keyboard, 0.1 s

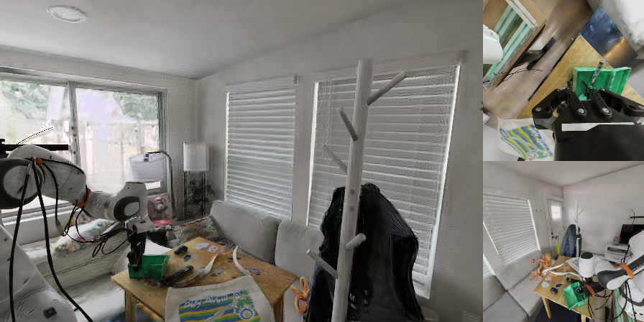R -404 566 949, 0 100 0, -5 0 100, 30. Camera 622, 0 13 99, 100 -3 0

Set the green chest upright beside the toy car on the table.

> r9
